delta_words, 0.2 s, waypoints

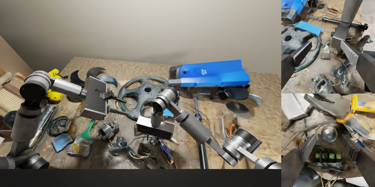R 60 695 286, 0 100 0, 96 0 -29, 47. L -72 471 337, 76 64 12, 15 1 -99, 58. Base. Camera 731, 0 75 66, 100 1 0

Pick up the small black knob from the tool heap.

R right 1 down 4 tipaway 0 close 1 L right 0 open 1 B500500500
